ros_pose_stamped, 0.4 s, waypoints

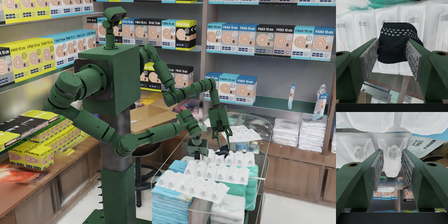R 487 82 28, -10 70 -71, -99 -14 0, 26. L 605 152 70, 26 -7 -96, -96 -13 -25, 37. Base. Camera 840 -1479 858, -30 89 -34, 95 32 0
right_pose: {position: {x: 0.4870, y: 0.0821, z: 0.0281}, orientation: {x: -0.696, y: 0.607, z: 0.289, w: 0.250}}
right_gripper: {position: 0.0260}
left_pose: {position: {x: 0.6048, y: 0.1516, z: 0.0703}, orientation: {x: -0.741, y: 0.657, z: -0.122, w: 0.060}}
left_gripper: {position: 0.0370}
base: {forward: 0.0000, left: 0.0000, turn_left: 0.000}

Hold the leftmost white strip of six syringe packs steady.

right_pose: {position: {x: 0.4869, y: 0.0823, z: 0.0279}, orientation: {x: -0.697, y: 0.607, z: 0.289, w: 0.251}}
right_gripper: {position: 0.0209}
left_pose: {position: {x: 0.7455, y: 0.1765, z: 0.0699}, orientation: {x: -0.731, y: 0.650, z: -0.188, w: 0.093}}
left_gripper: {position: 0.0307}
